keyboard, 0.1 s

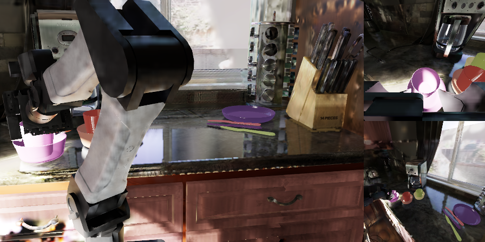R -332 233 699, -51 37 78, 83 0 55, 74. Camera 298, 0 27 96, 100 0 0

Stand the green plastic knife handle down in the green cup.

> d7 r18 s6 k1 e1
